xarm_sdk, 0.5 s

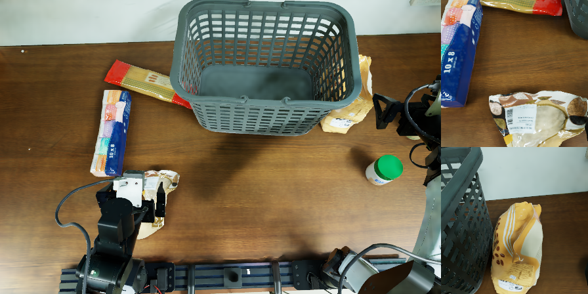R 365 -384 269, 90 12 -41, 6 -99 -16, 119. L 217 234 134, 83 -2 -56, -4 -100 -2, 114. Camera 23 24 894, 36 0 -93, -2 -100 -1
right.set_servo_cartesian([365.0, -384.4, 269.2, -159.0, -63.7, -15.4])
right.set_gripper_position(847)
left.set_servo_cartesian([217.3, 234.3, 133.6, -177.8, -55.8, -4.1])
left.set_gripper_position(813)

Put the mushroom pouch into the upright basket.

right.set_servo_cartesian([428.0, -400.8, 262.0, -166.4, -49.6, -1.2])
left.set_servo_cartesian([207.9, 222.9, 137.0, -179.6, -45.4, -2.5])
left.set_gripper_position(754)
